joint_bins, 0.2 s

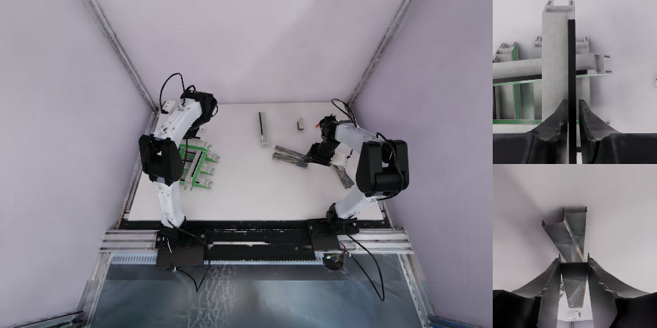R joints -1 93 59 -55 -4 118, 300 -270 73, 2 7 -100, -88 48 1, 25. L joints -20 118 111 -88 -52 -95, 395 283 191, 21 76 -62, 96 -29 -3, 7. Camera -145 29 852, 49 -1 -87, -7 -100 -3

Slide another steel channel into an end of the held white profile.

128 128 128 128 128 128 0 126 122 120 144 128 143 0
